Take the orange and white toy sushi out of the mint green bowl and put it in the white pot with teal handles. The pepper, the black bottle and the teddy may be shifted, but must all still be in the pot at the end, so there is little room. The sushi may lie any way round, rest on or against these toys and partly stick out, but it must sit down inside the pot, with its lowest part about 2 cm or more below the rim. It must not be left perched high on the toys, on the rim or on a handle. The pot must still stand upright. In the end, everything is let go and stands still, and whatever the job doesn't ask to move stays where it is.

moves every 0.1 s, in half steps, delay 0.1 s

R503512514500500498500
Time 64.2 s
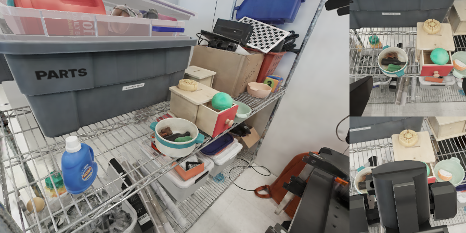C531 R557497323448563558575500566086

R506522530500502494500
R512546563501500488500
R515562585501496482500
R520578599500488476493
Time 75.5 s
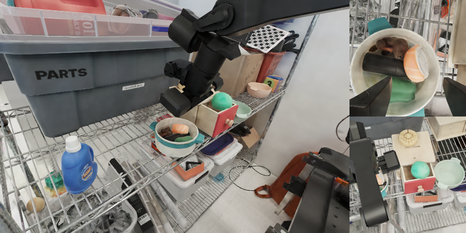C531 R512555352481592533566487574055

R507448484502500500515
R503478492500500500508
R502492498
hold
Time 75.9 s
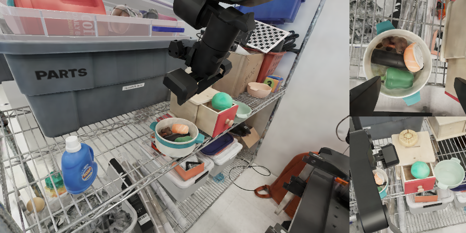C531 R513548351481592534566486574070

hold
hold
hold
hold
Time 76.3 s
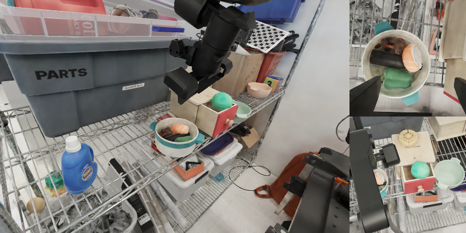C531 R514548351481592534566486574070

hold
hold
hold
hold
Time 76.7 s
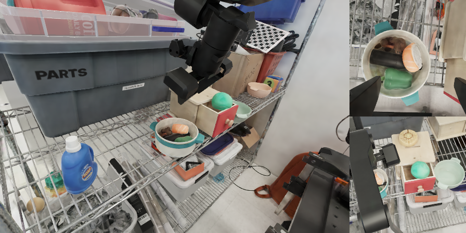C531 R514548351481592534566486574070

hold
hold
hold
hold
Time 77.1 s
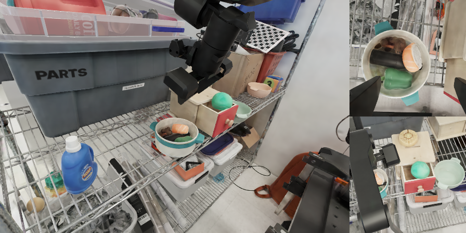C531 R514548351481592534566486574070

hold
hold
hold
hold
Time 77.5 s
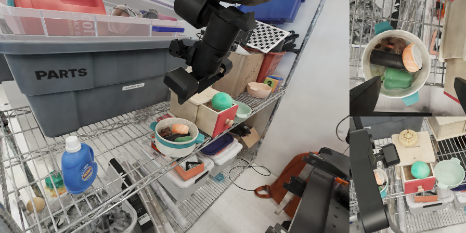C531 R514548351481592534566486574070

done
